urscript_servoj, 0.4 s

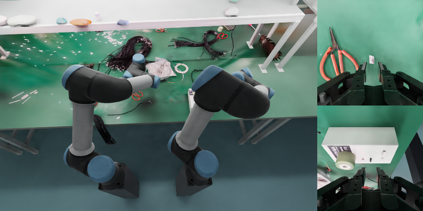R joints -225 -74 110 -91 -59 37, 466 -346 129, 3 71 -70, -100 4 0, 22. L joints -207 -56 96 -130 -90 -72, 631 75 34, 0 0 -100, 71 -71 0, 21. Camera -182 -23 1049, 53 -1 -85, -4 -100 -1
servoj([-3.9243, -1.2940, 1.9177, -1.5934, -1.0248, 0.6483]) # right
rq_move(190) # right
servoj([-3.6152, -0.9746, 1.6688, -2.2662, -1.5752, -1.2606]) # left
rq_move(191) # left

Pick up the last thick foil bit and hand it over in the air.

servoj([-3.6145, -0.9653, 1.6733, -2.2773, -1.5751, -1.2592]) # left
